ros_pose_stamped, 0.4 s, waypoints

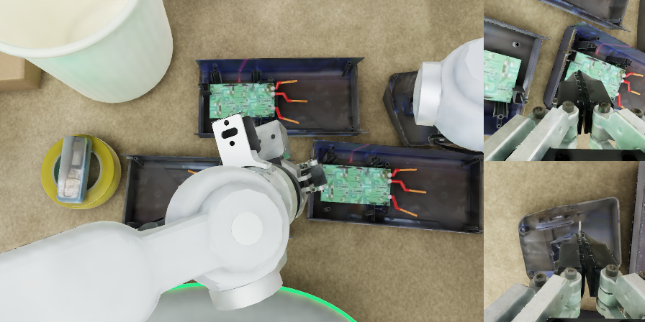R 490 -291 90, 22 -30 -93, -96 9 -26, 0. L 395 -67 121, 28 -32 -91, 22 -90 38, 0. Camera 301 1 713, 18 4 -98, 0 -100 -4
right_pose: {position: {x: 0.4898, y: -0.2910, z: 0.0900}, orientation: {x: 0.647, y: -0.739, z: 0.188, w: 0.017}}
right_gripper: {position: 0.0001}
left_pose: {position: {x: 0.3946, y: -0.0674, z: 0.1209}, orientation: {x: 0.967, y: 0.136, z: 0.119, w: 0.180}}
left_gripper: {position: 0.0000}

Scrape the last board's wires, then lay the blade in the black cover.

right_pose: {position: {x: 0.4897, y: -0.2905, z: 0.0799}, orientation: {x: 0.647, y: -0.739, z: 0.187, w: 0.017}}
right_gripper: {position: 0.0000}
left_pose: {position: {x: 0.3955, y: -0.0674, z: 0.1214}, orientation: {x: 0.965, y: 0.140, z: 0.123, w: 0.184}}
